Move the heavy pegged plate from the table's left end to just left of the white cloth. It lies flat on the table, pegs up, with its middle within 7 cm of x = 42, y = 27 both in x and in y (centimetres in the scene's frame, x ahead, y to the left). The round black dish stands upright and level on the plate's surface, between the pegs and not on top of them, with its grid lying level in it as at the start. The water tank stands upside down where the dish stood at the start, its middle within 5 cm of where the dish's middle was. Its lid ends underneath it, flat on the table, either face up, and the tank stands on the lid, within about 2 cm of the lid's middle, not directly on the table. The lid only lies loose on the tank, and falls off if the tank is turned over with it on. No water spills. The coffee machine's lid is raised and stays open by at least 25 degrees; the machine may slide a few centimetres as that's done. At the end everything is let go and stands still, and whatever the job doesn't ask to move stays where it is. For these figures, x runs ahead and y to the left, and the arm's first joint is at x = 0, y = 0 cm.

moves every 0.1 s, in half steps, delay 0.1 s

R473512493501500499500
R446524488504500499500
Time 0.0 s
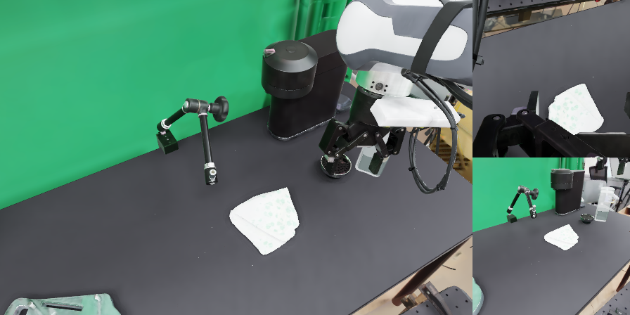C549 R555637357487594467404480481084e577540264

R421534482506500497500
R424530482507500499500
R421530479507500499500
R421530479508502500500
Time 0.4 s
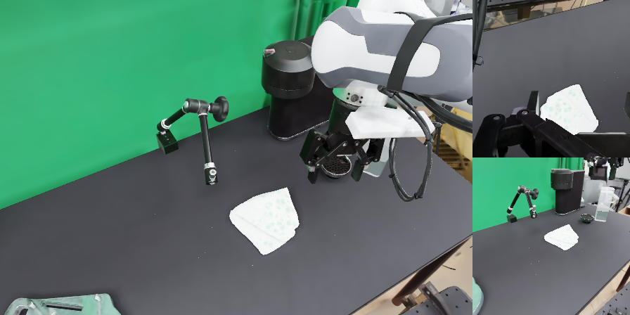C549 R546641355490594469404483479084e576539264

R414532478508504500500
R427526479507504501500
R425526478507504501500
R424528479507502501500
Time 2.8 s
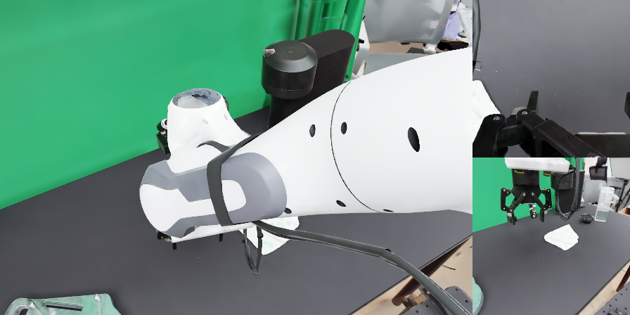C549 R481670337494599485404491474084e557542276

R408536495507500496500
R419530498506500497500
R417532498506500497500
R415534499507500496500
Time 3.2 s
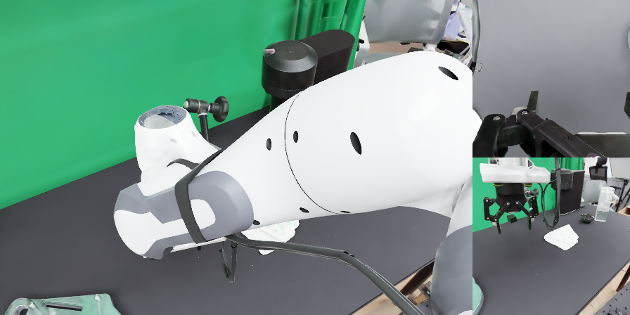C549 R470675335496599488404493473084e551545280

R408536498509500497500
R419532498506500497500
R415534496506500497500
R412536496506500497500
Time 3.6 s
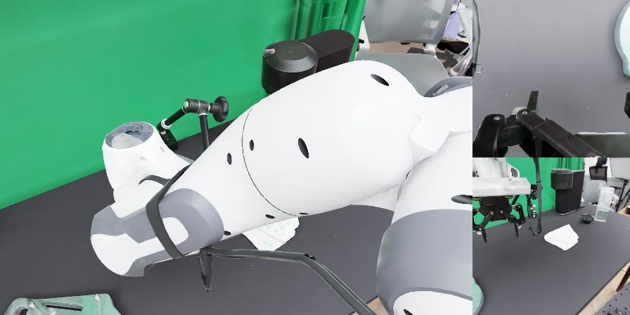C549 R459679332497599490404494473084e544548284

R404538496509500497500
R417532498507500499500
R414534495507500499500
R411534498509500497500
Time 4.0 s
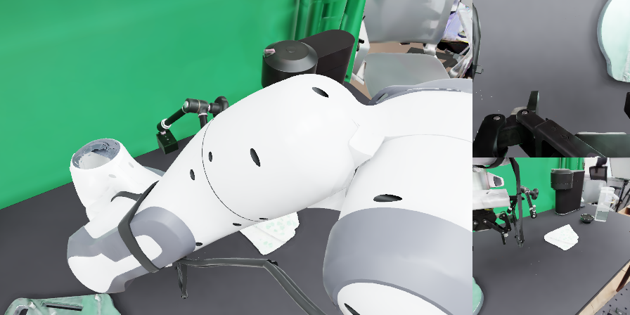C549 R448684330498600493404496472084e536553288

R407536499509500497500
R417532501509502497500
R424532502506502497500
R435528505506502497500
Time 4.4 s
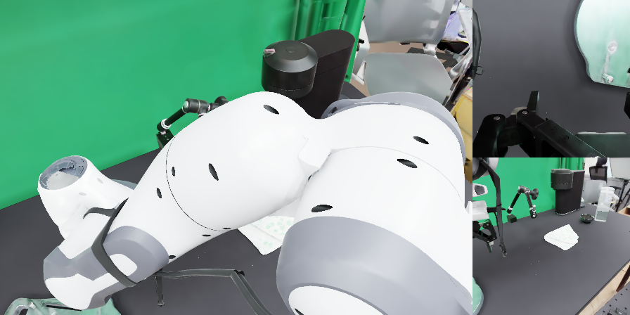C549 R437689327499600495404497471084e529558290

R443522508506500497500
R450518509507500496500
R457514508507500496500
R466512508504500496500
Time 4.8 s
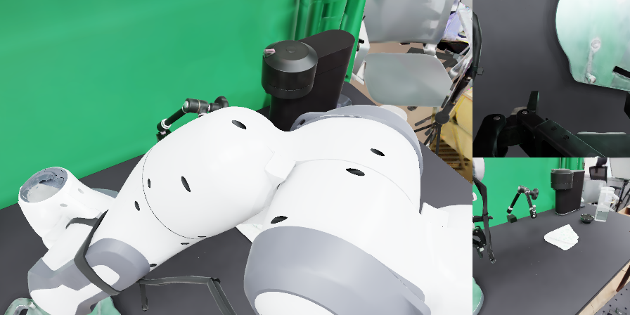C549 R429693326498600497404498471084e524562291

R472508508504502496500
R476506510504502496500
R477506508504502496500
R479506507506500494500
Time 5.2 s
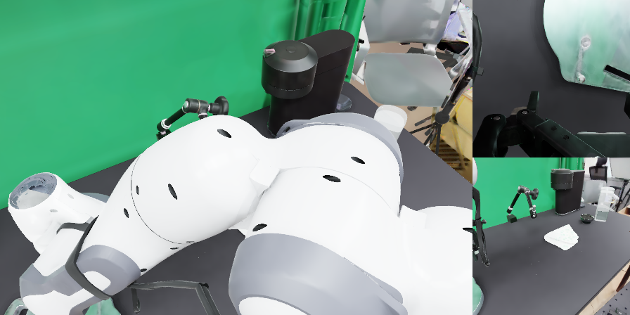C549 R425694325498600498404498471084e521565291

R482504507504500496500
R486502508503500494500
R491500511503502494500
R494498511503502494500
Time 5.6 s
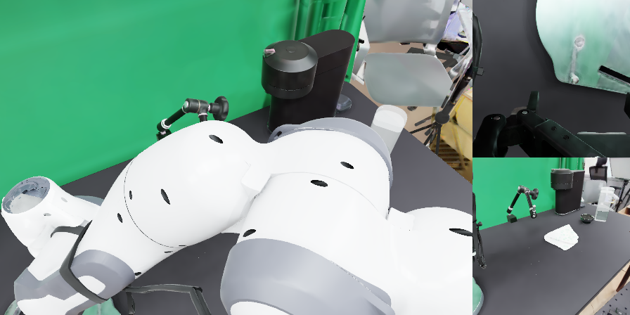C549 R423695325499600498404498471084e519566291

R496498510
R497498508
R496498507
R497498506
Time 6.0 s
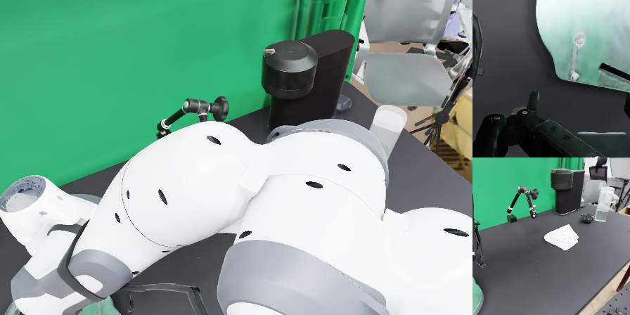C549 R423695326500600499404500471084e519567292

hold
hold
hold
hold
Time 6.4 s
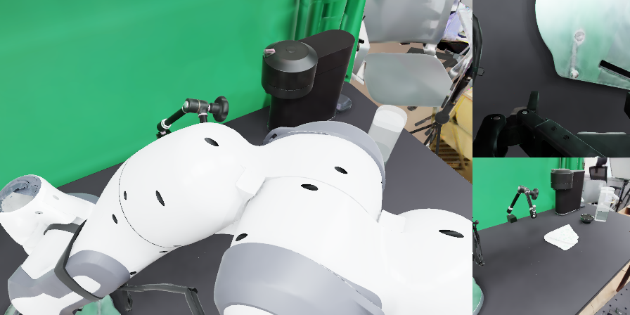C549 R423695326501600499404501472084e518568291

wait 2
R503522494500500500460
R504540490500500500460
R504554487501500501460
R502550490500500503465
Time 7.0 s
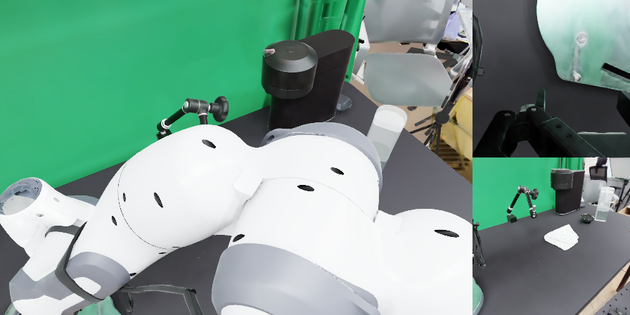C549 R423697326502600499404502472068e517569292

R500544494501500504474
R500536497501500504483
R500528500501500504491
R501524499
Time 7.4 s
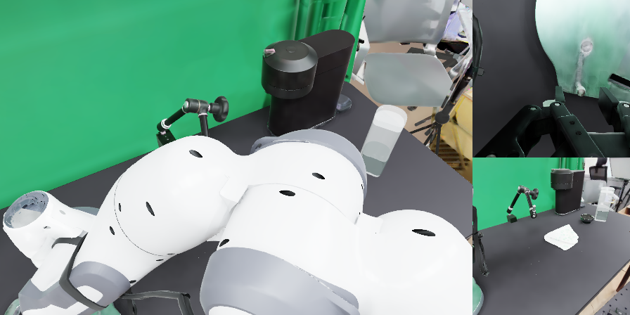C549 R424704324503600499404502472038e515572293

R500522500
R500522500
R499522499
R499520499
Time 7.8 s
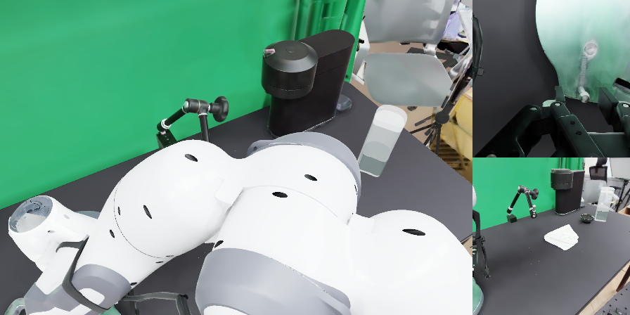C549 R424707324503600499404502471037e514573293

R499514499
R499508499
hold
hold
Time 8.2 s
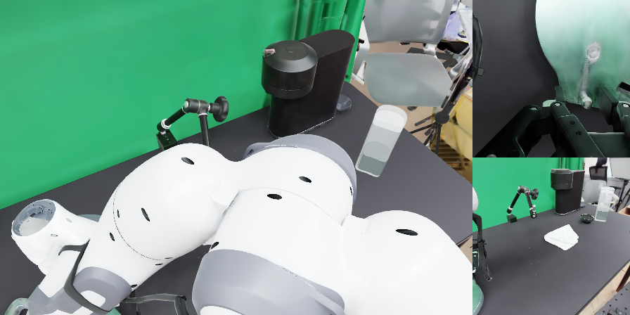C549 R424709324503600499404502471037e513574293

hold
R499500501501500504462
R500500500501500504462
R504500499501500501465
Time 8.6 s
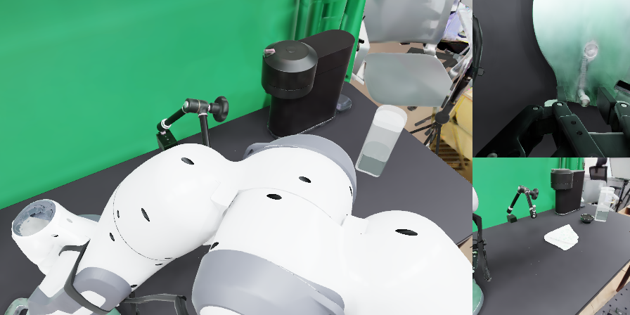C549 R423709324501600499404501471030e513574293

R506500497501500501474
R506498497500500500482
R507498499500500500488
R506498497500500500488
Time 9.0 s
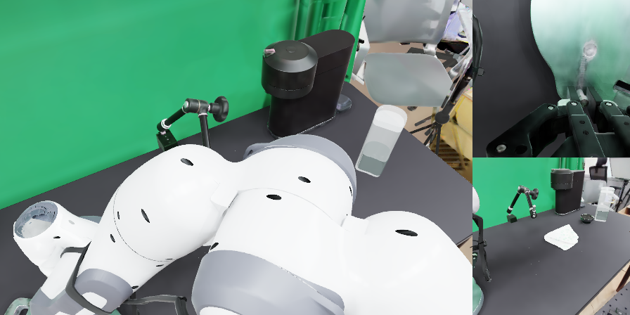C549 R423710324500600500404500471012e513574293

R506498497500500500488
R507498499
R507498499
R507498499
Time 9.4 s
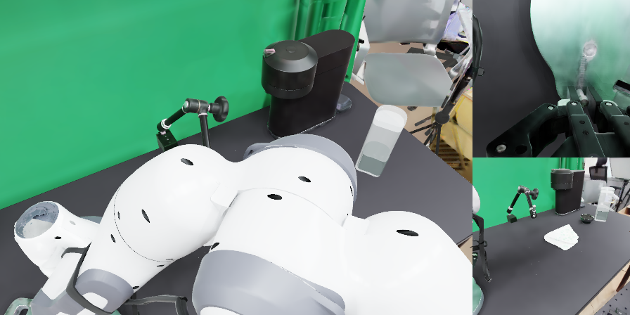C549 R423710324500600500404500471012e513574293

R507498499
R506488497
R504476499
R506466500
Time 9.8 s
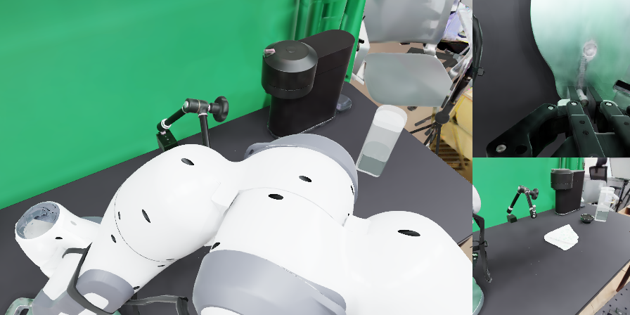C549 R424710324500600500404500472012e514574293

R504454501
R510450504
R515446510
R535448519
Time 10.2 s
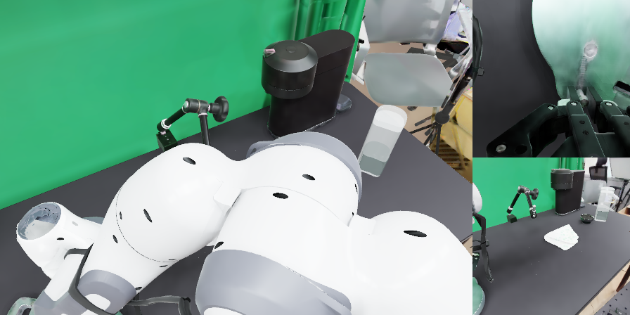C549 R425709324501600500404500472012e515572293

R552450527
R572454533
R582456538
R587458538
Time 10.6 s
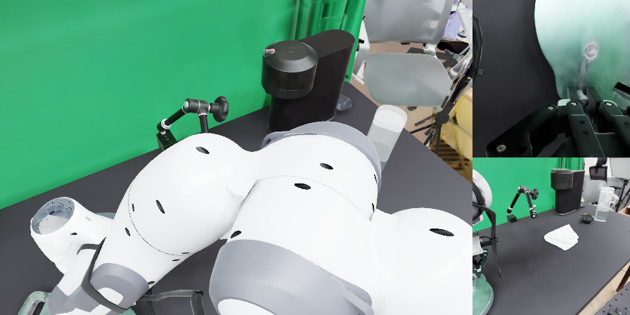C549 R434708326503600500404502473012e518568293

R562458529500496506490
R559458526500496506490
R559458526500496506490
R568458529501494507490
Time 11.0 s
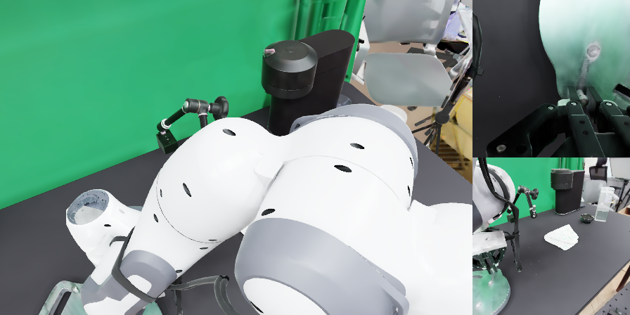C549 R447708329504600499404503473012e524563293

R549458525501496507490
R555458527500496508490
R558458530500496508490
R568458535500496508490
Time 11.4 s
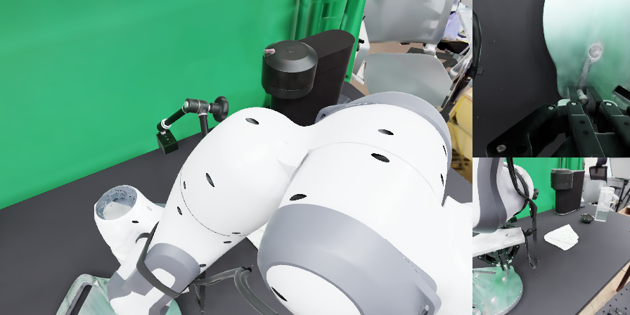C549 R458708331504600499404503473012e529560293

R548460532501496507490
R552458533501496507490
R555458533501496507490
R563460536501496507490
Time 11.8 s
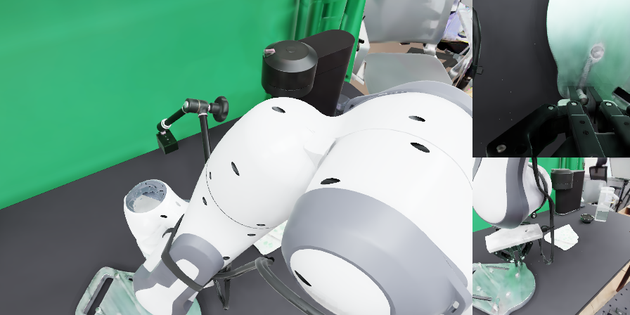C549 R469708334504600499404504473012e534556293

R545460532501496507490
R551460534503496509490
R549460536503496509490
R551460537503496509490
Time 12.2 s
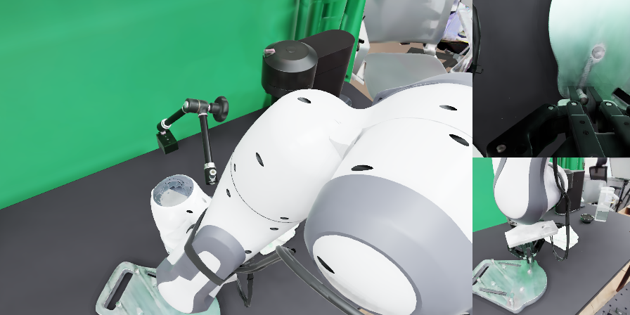C549 R480707336504600498404504473012e538554293

R546462539503496509490
R534470537503496509490
R521476536503496509490
R507480533504496507490
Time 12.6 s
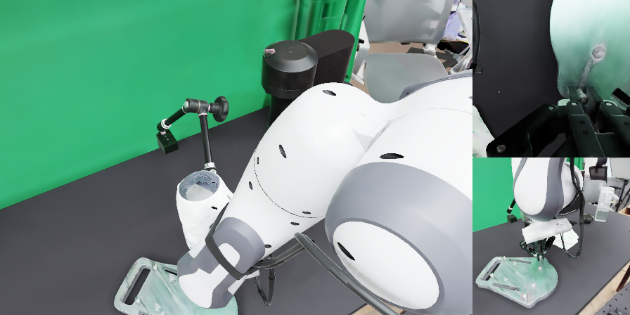C549 R489707338504600498404503473012e542552293

R494484528504496507490
R486488528504496507490
R481492527504496507490
R480496528503496506490
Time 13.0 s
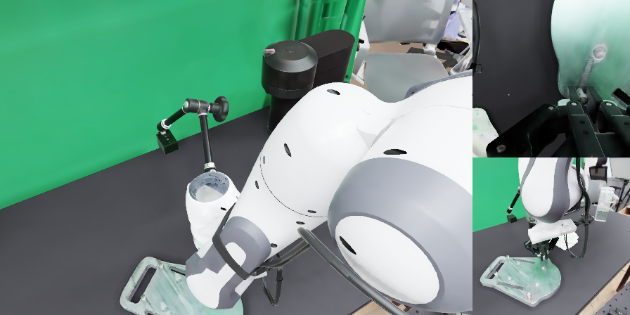C549 R492708338503600498404503473012e543552294

R478502529503496506490
R477504528503496506490
R477504528503496506490
R477504528503496506490
R477502528503496506490
R477502528503496506490
R477504528503496506490
R477504528503496506490
R477502528503496506490
R477502528503496506490
R477504528503496506514
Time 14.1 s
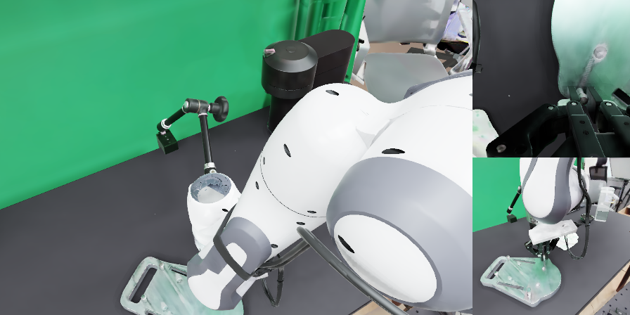C549 R493709338503600498404502473012e542552294

R477504528503496506514
R477502528503496506514
R477504525501496504506
R479504521
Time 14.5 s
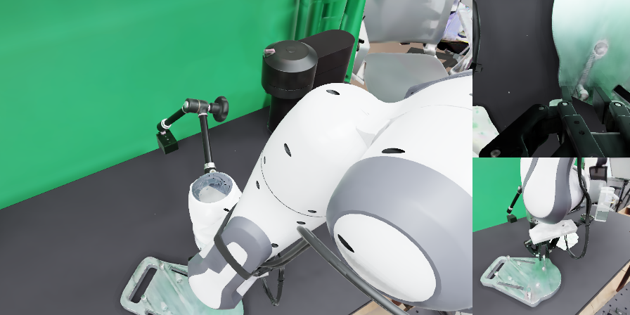C549 R492709339502600499404502472026e542552294

R480506517
R486506511
R491504506
R496502501
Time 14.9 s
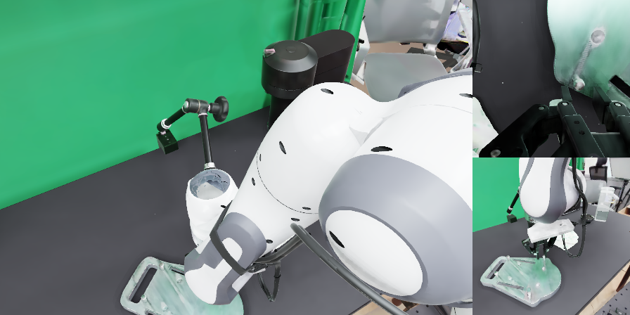C549 R490709342501600500404501471026e541553295

hold
R500498497
R501472496500500500540
R501448496500500500540
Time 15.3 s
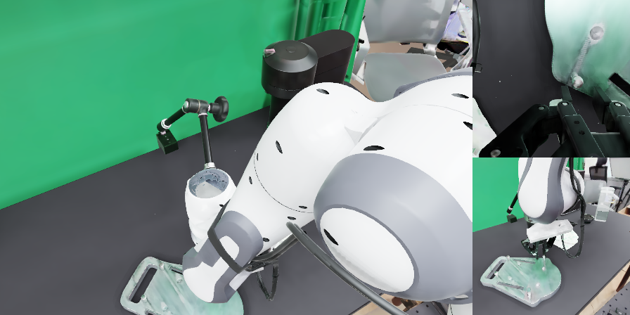C549 R489710342501600500404500471027e541553296

R524424516501508499540
R549404533504514499540
R572420550506520497539
R587442555506524497531
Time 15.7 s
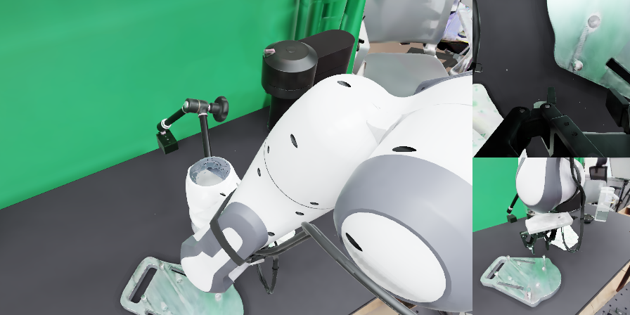C549 R491702346500600501403500475057e545551293

R596468552506526497523
R579484535504520496515
R575490533506520497507
R573492538506520497500
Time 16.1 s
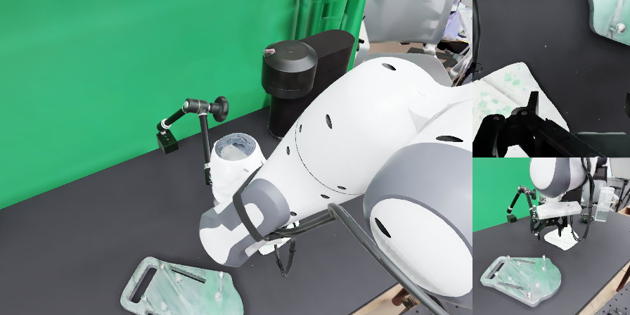C549 R502698356501600503401501486085e550548292

R577492548509524497500
R567492540509520497500
R567494543510522499500
R567496546510522499500
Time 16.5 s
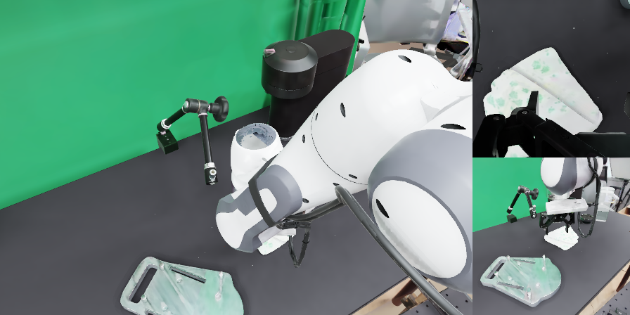C549 R512698364502600505400502496084e552548293

R573498555510524499500
R563502545509520497500
R565504549509520497500
R564504554509522497500
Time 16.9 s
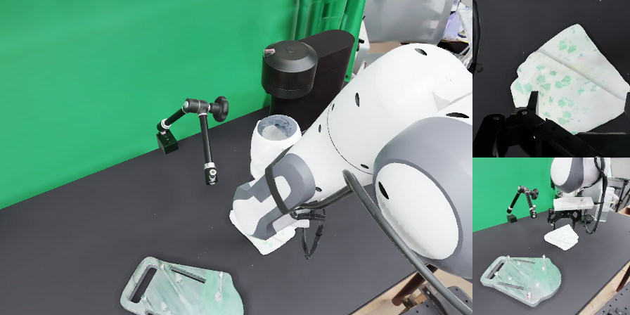C549 R521697371502600508400502507084e554549295

R567506563510524496500
R557504556507520496500
R559506557507522496500
R560506561509522497500
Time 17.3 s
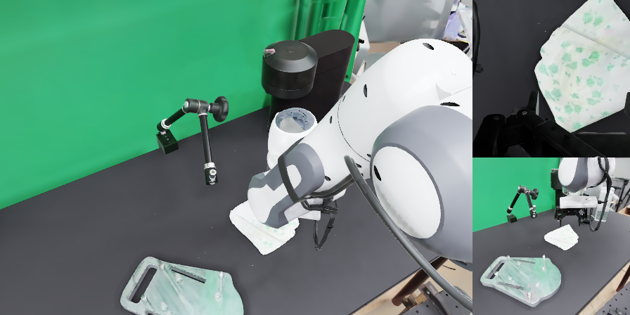C549 R531698379504599510401502517084e555550298

R567506569509524497500
R557506559509520497500
R559506560507522496500
R560508561509524497500
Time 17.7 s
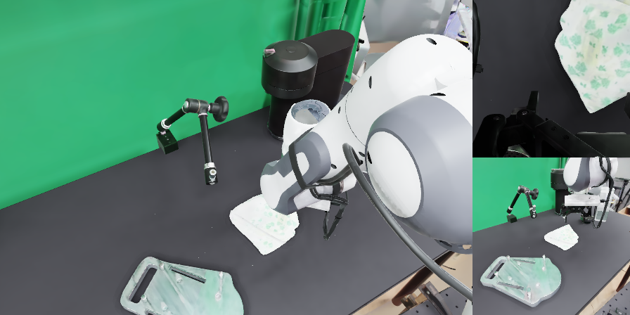C549 R540698387506599513404502527084e556551301

R564506569509526497500
R555506559509522497500
R556508560507522499500
R557508561507524499500
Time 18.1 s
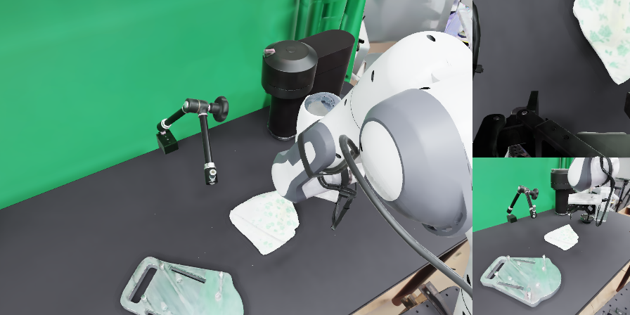C549 R550698396509599515407503536084e556554306

R562508566507526499500
R555506559507522499500
R550506554507520499500
R541506547507520499500
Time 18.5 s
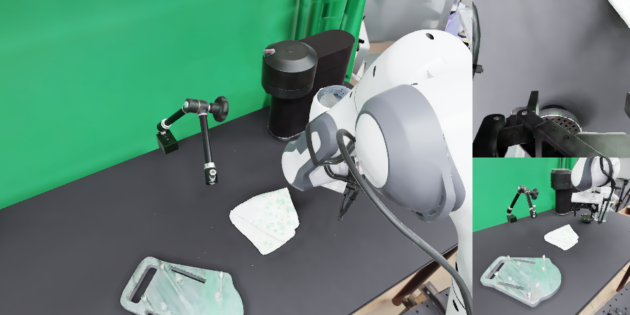C549 R559699404511598517411502545084e557557310

R535506541506518500500
R529506539506516500500
R525504531504514499500
R521502527504512499500
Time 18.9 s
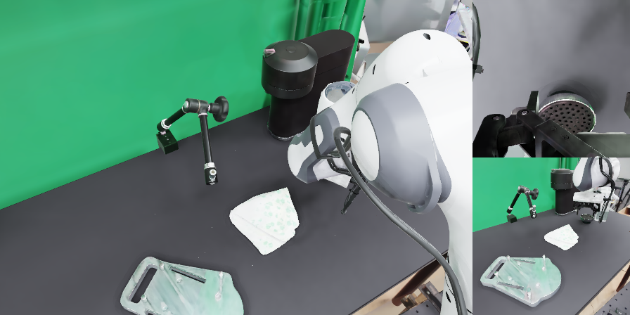C549 R564700409512598518414501551084e557559313

R517502523503510500500
R514502520503510500500
R515502519503510500500
R515502519503510500500
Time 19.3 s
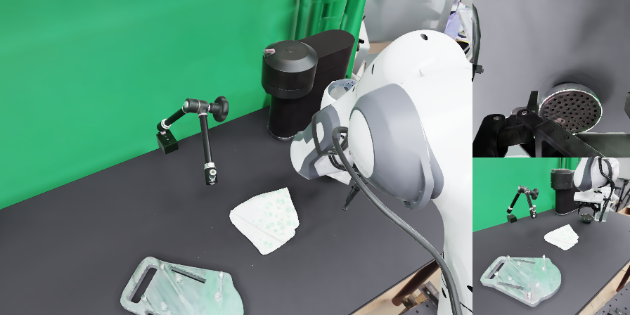C549 R567700412513597519416501554084e557560315

R513500516503508500500
R508500511503508500500
R504500507501506499500
R501500504
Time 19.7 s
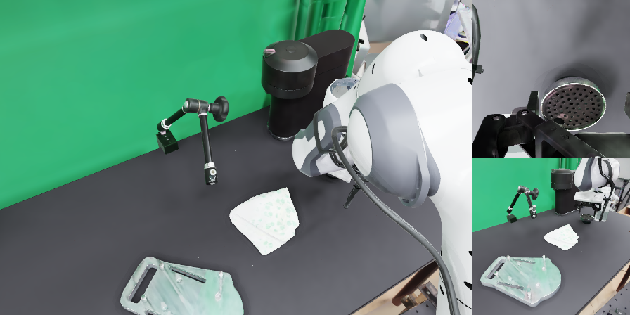C549 R569700414513597519417501556084e558561316

hold
hold
hold
hold
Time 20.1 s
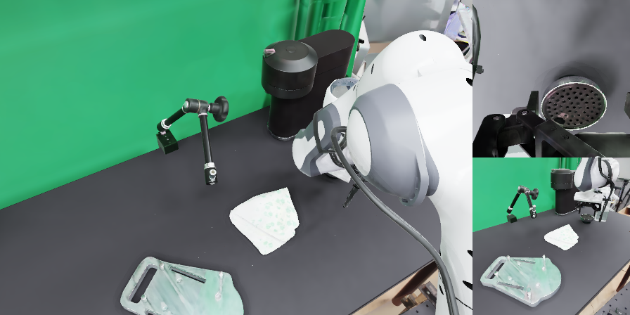C549 R569700414513597519418500557084e558561316

hold
hold
hold
hold
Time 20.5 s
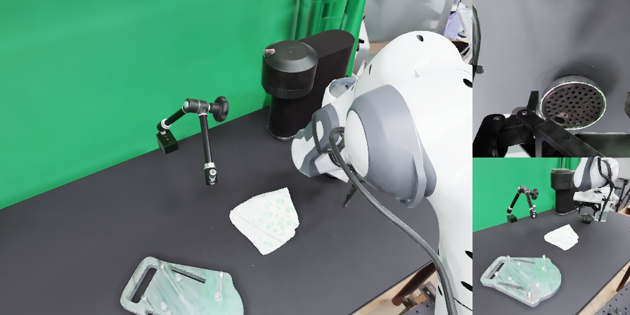C549 R568700414514597519418500558084e557561316

hold
hold
hold
hold
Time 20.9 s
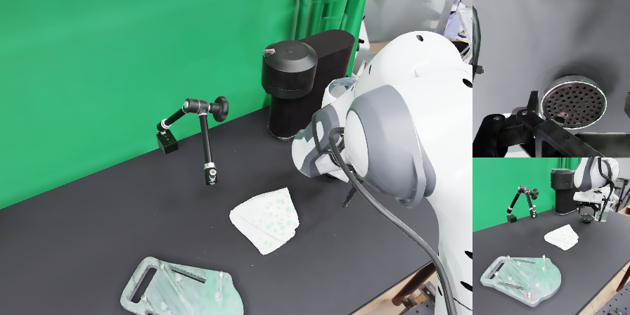C549 R569700414514597519418501558084e557561316

hold
R501528504
R501550507
R503566511
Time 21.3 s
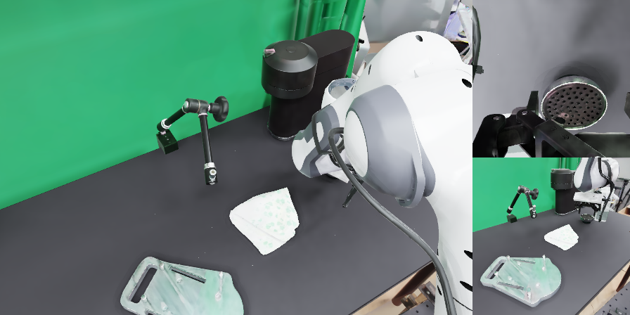C549 R569701414515597519418501557084e557562316

R501570516
R498556518
R503540523504502504500
R505526528503502506500
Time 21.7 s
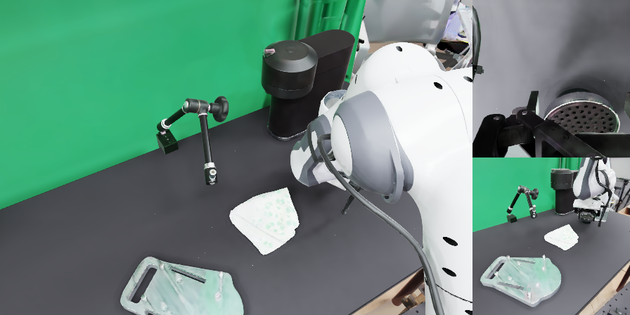C549 R570709414516597518418503557084e555567321

R508516528504504507500
R507512527504502507500
R507512524503502506500
R504512521503500506500
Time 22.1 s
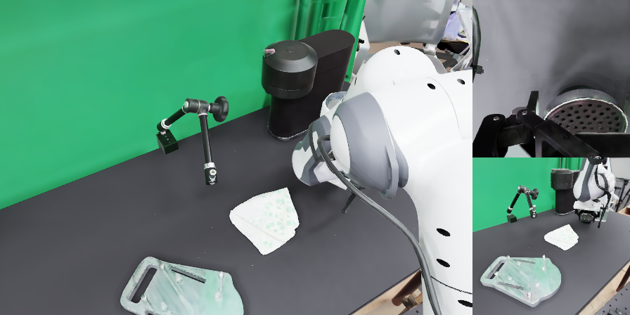C549 R572712417516597518419503558084e556570324

R504514521
R501512518
R500510514
R498506510
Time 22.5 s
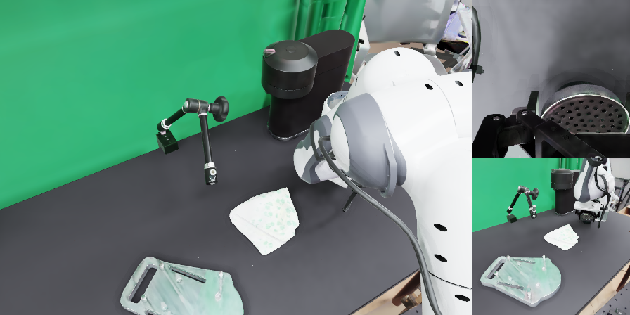C549 R573714419516597518419503559084e557572325

R496504507
R494504506
R496502504
R497502503
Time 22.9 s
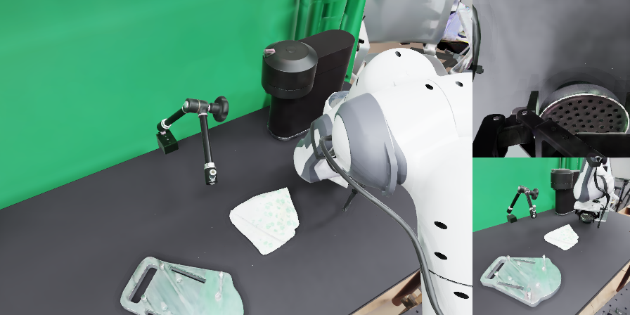C549 R573714420515597518419501558084e558572326

hold
hold
hold
hold
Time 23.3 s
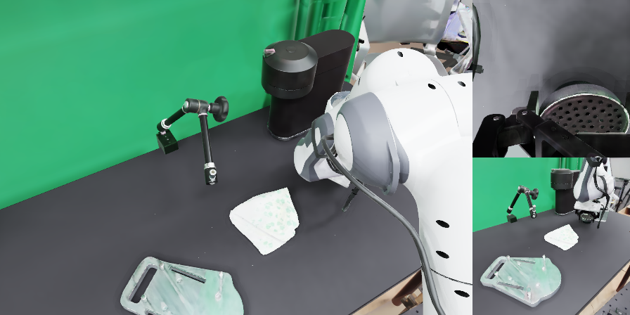C549 R573714421514597519418500558084e558573326

hold
hold
R500500500500500500460
R500500500500500500460
R501500499500500500460
